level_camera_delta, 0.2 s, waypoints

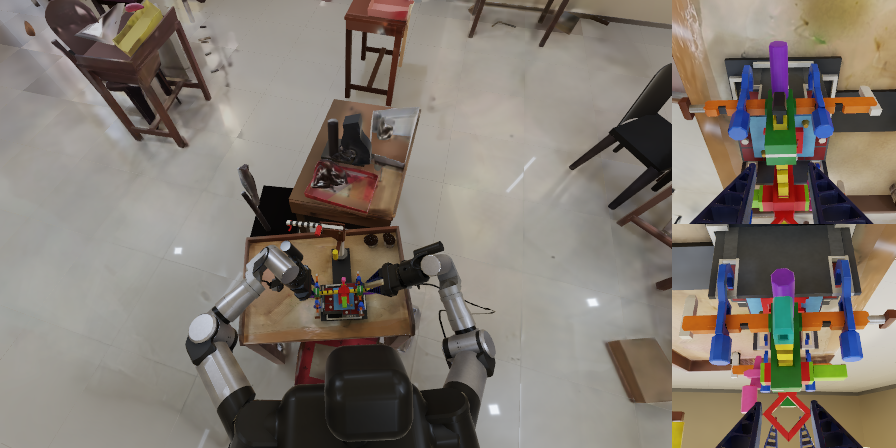R 102 1146 384, -70 71 -2, 4 1 -100, 32. L -107 1142 374, 25 97 2, -5 -1 100, 35. Camera 1338, -2 87 50, 100 2 0

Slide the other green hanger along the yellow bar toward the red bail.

R500500500500500500501 L503513499500500500501
